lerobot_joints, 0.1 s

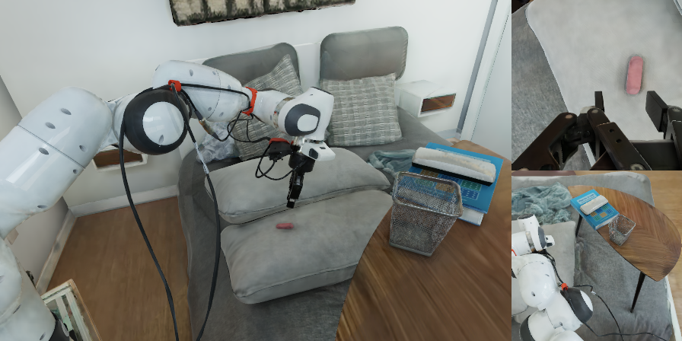R joints 11 60 -17 -58 19 98 42, 697 30 -196, -30 6 -95, 71 68 -18, 46. Camera 134 -515 391, 53 67 -51, 76 -65 -7
{"j1.pos": 10.7, "j2.pos": 60.2, "j3.pos": -17.1, "j4.pos": -58.2, "j5.pos": 18.8, "j6.pos": 97.9, "j7.pos": 41.9, "grip.pos": 52}

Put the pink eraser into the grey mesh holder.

{"j1.pos": 7.8, "j2.pos": 63.8, "j3.pos": -14.7, "j4.pos": -55.3, "j5.pos": 22.7, "j6.pos": 99.0, "j7.pos": 42.5, "grip.pos": 52}
